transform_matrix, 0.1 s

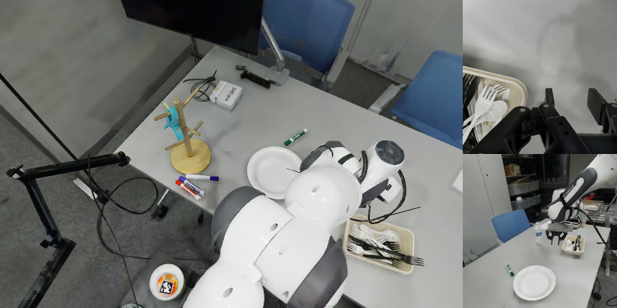R 665 -180 109, 12 -1 -99, 87 48 10, 42. Camera 120 -36 1068, 43 26 -87, 51 -86 0
matrix: -0.477 0.870 0.125 0.665 0.876 0.483 -0.014 -0.180 -0.072 0.102 -0.992 0.109; gripper: 0.042

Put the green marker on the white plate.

matrix: -0.570 0.807 0.155 0.675 0.812 0.582 -0.040 -0.139 -0.122 0.103 -0.987 0.114
